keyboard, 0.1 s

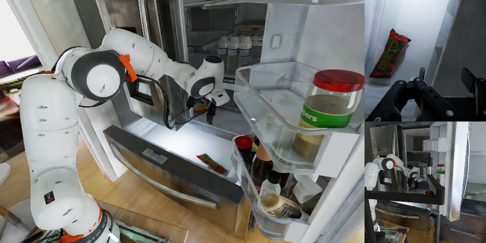R 99 538 777, 0 97 24, 34 -22 91, 62. Camera 862, -6 57 82, 99 11 0

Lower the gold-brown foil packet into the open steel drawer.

> r3 w13 i2 q2 j1
